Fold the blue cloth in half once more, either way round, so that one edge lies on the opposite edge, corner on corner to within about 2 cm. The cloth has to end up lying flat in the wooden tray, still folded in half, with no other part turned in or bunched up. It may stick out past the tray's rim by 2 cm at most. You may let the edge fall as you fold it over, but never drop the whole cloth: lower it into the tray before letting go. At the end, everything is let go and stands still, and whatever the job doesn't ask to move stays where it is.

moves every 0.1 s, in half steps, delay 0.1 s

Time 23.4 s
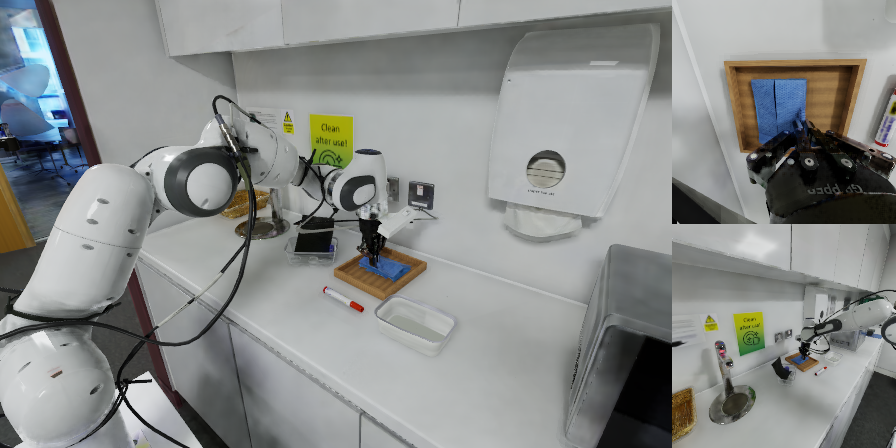C524 R525633469508599510433512427009e435539383

R503498503500500500518
R503486501500500500529
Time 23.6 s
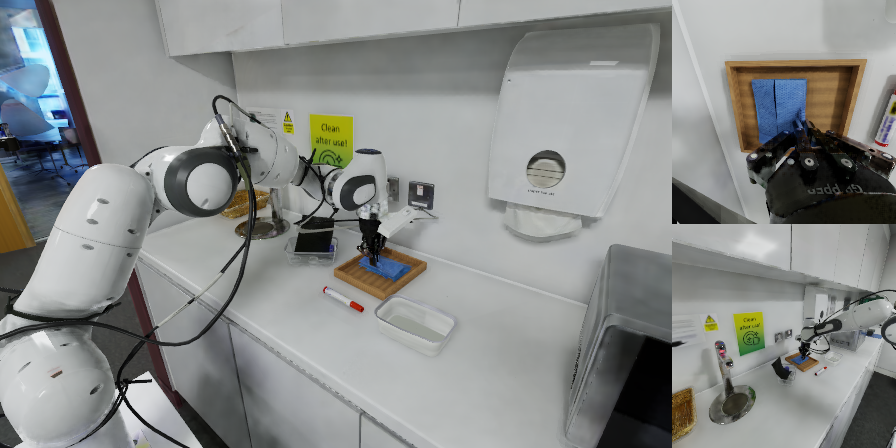C524 R525632469508599510433513427014e435539383

R503476501500500500520
R496442495500500500527
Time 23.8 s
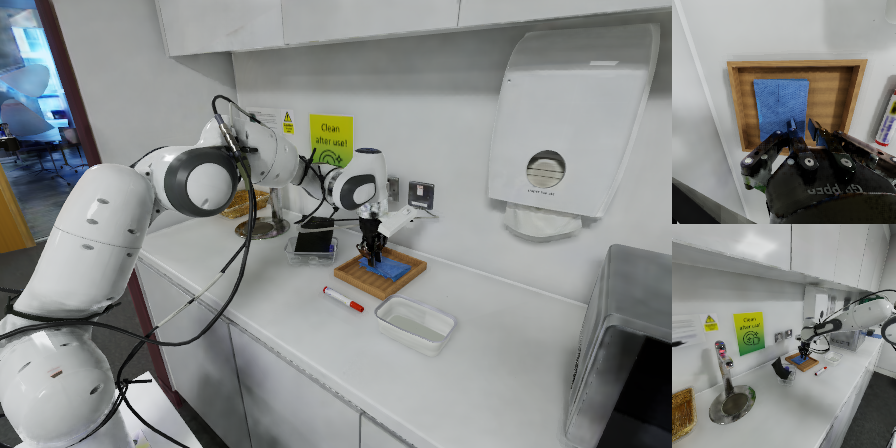C524 R526632469509599510433513427033e435539383

R490414488498500501518
R473388473499500503532
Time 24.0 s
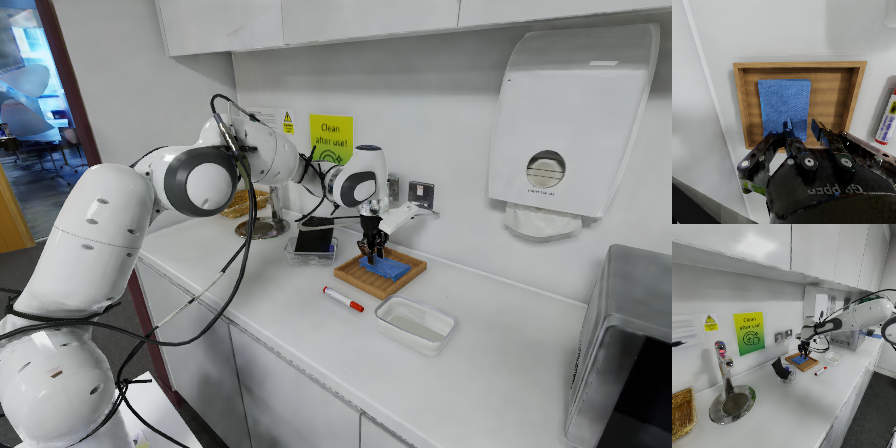C524 R526629470510599510433514427043e435538383

R460372458499500503524
R447370445499502503531
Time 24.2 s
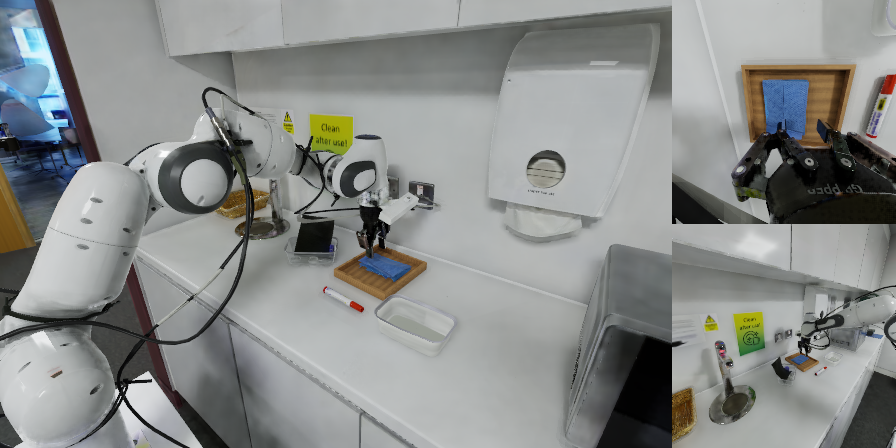C524 R526621469510599510434514427061e434536381

R438374438499502503521
R445418446497502505513
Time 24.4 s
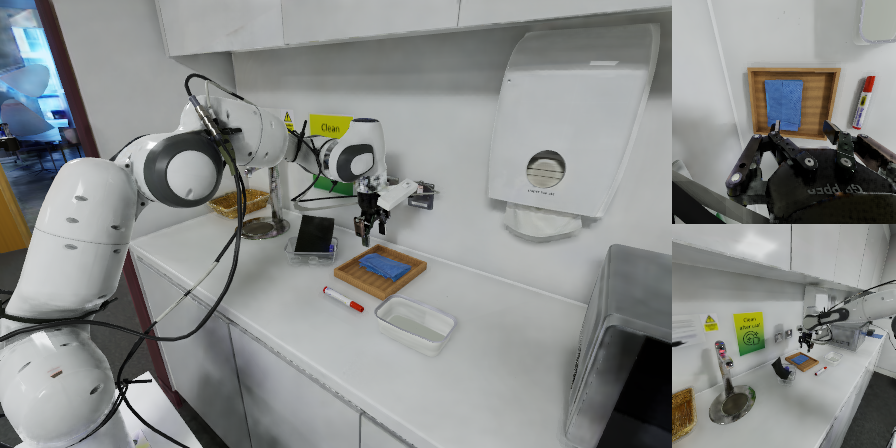C524 R524611467510599511434515426079e431532378

R455458458497504505500
R468492470497504505500
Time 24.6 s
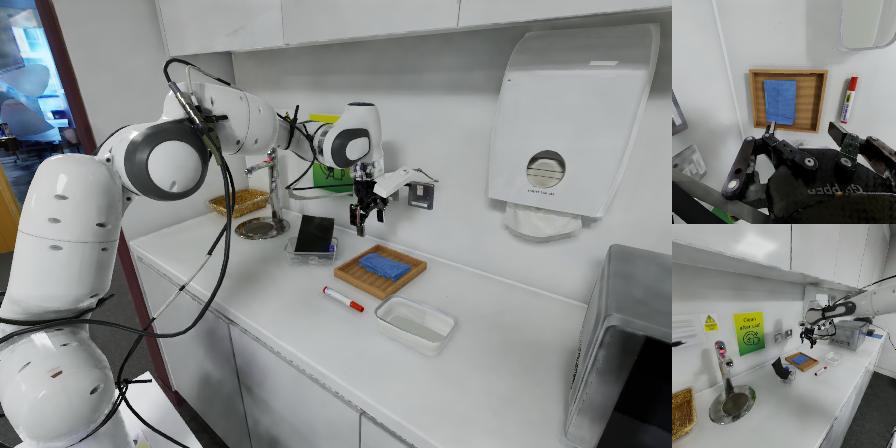C524 R522603464510599511434515426087e428528375

R475510481
R478514484
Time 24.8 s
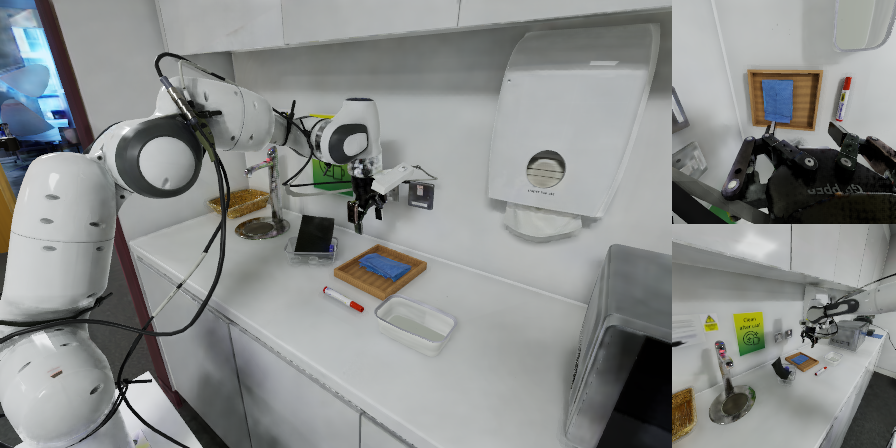C524 R520601463510599511434514426087e427527373

R481508487
R484502490
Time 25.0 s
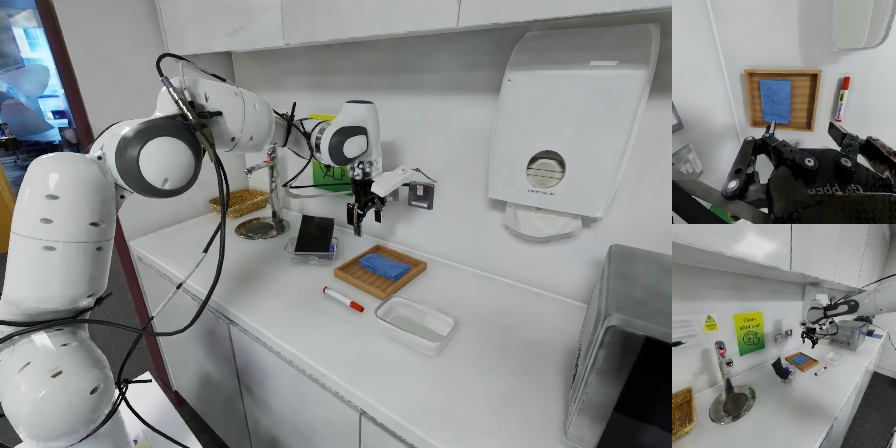C524 R520603462509599510433513427087e427527373

R487496493
R491494499
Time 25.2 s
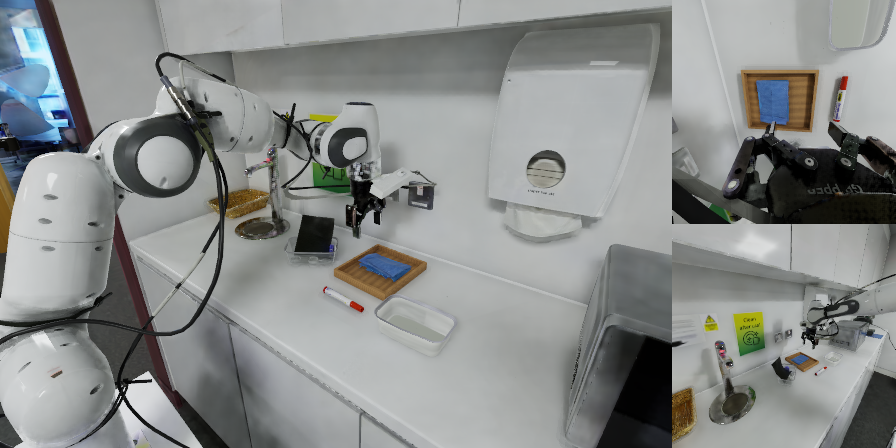C524 R519603461508599509433512427087e427526373

R494494500
hold
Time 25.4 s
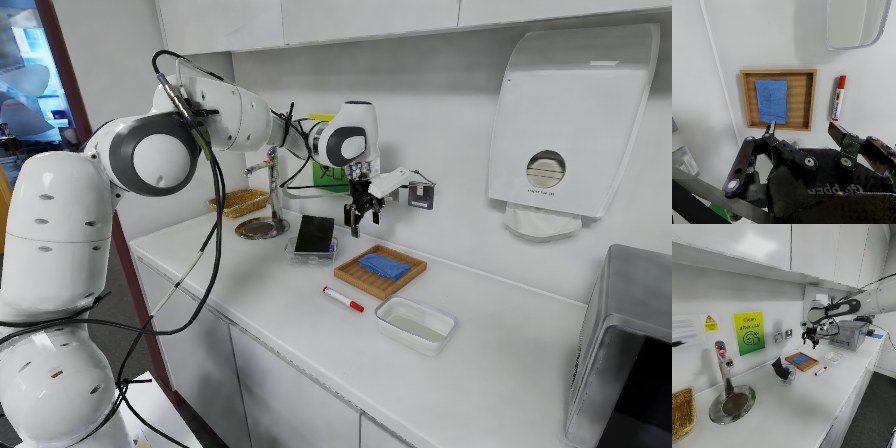C524 R518603461508599509432512427087e426526372

hold
R503504503
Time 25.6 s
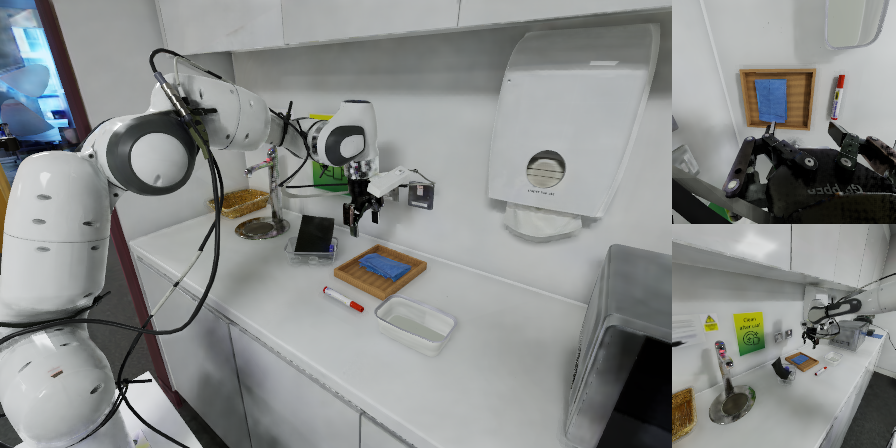C524 R517602461508599509432512427087e426525372

R505504503
R506502505
R506502505
R506502505
R506502505
R506502505
R506502505
R505502503
R505502503
R505500503
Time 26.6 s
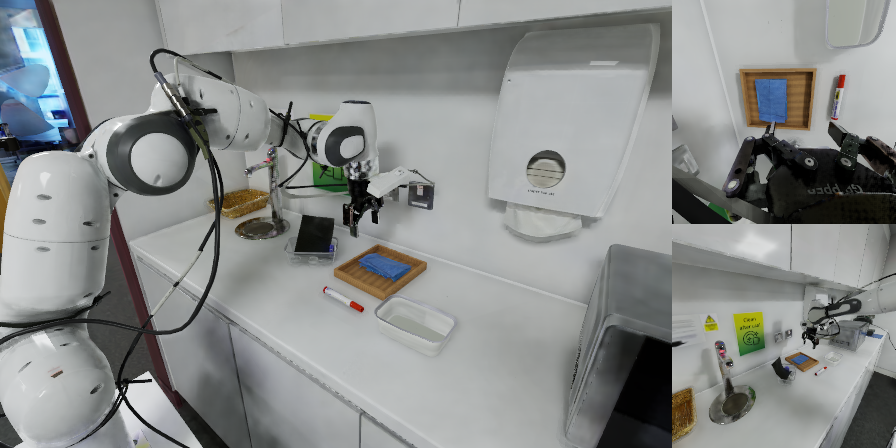C524 R517603461508599509433513427087e426525372

R503500501
hold
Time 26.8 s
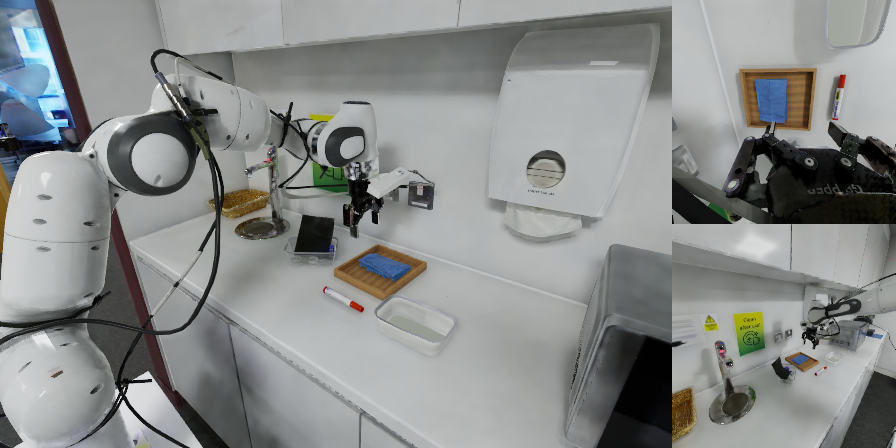C524 R518603461508599509433513427087e426525372

R503498501
R503498501
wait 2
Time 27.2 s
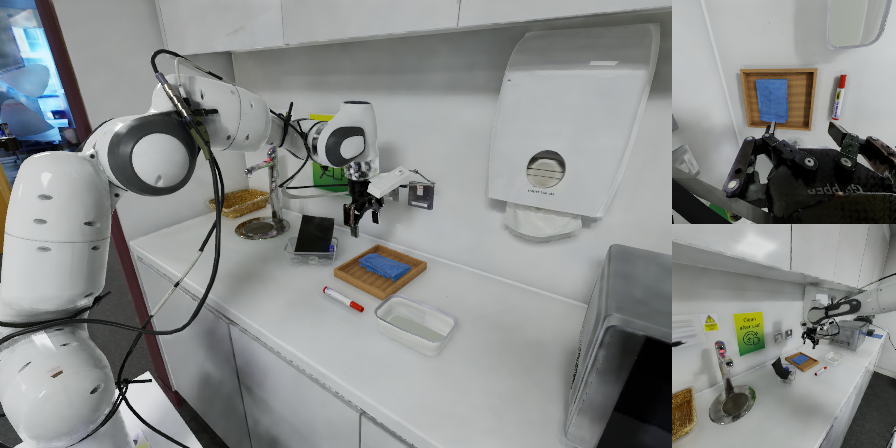C524 R518603461509599510433513427087e426526372

done
